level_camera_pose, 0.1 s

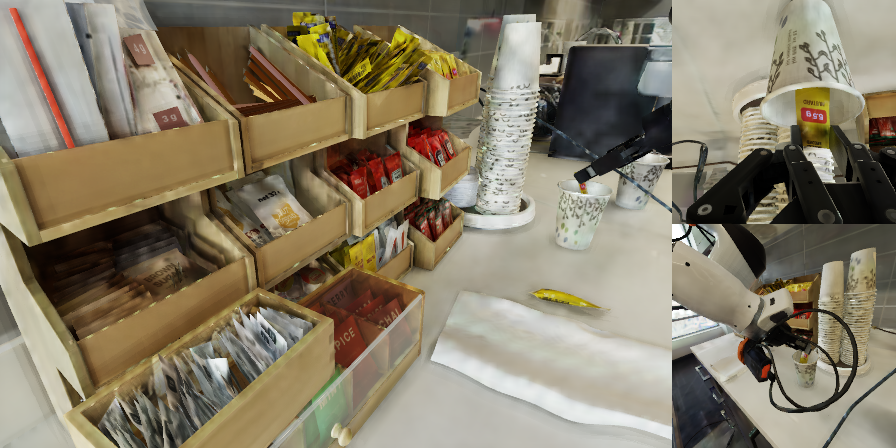R 443 235 702, -48 68 56, -75 1 -66, 30. Camera 375, -1 42 91, 100 2 0
R611559425452568556425501434030

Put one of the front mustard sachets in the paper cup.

R610562427452567556424500435030
